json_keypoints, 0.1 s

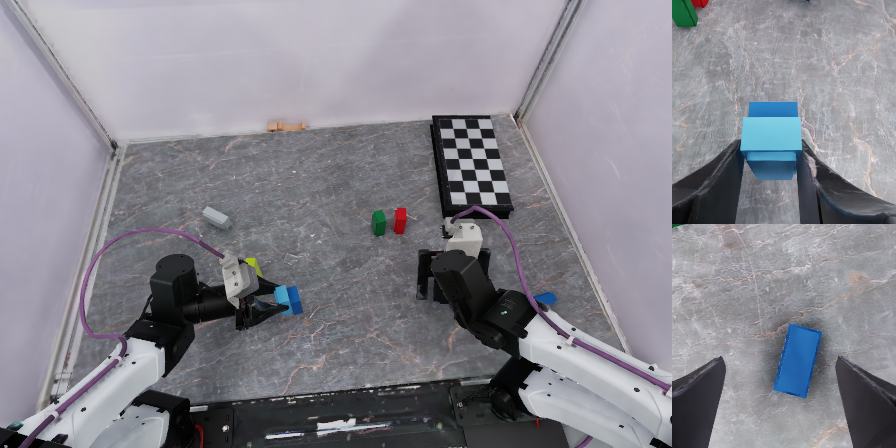R 236 -222 84, 81 -5 -58, -6 -100 1, 77. L 198 98 123, 20 -95 -23, -98 -21 0, 31. Camera -100 9 843, 53 -3 -85, -9 -100 -2
{"right": {"points": [138.6, -215.3, 153.8, 238.7, -173.4, 83.2, 232.8, -270.4, 84.2]}, "left": {"points": [173.5, 212.7, 150.3, 172.9, 93.0, 123.2, 223.2, 103.7, 123.3]}}

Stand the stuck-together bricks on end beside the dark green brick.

{"right": {"points": [127.3, -204.6, 132.2, 245.3, -190.4, 80.9, 214.7, -282.9, 77.4]}, "left": {"points": [173.6, 212.7, 150.5, 178.1, 94.1, 123.3, 218.2, 102.7, 123.4]}}
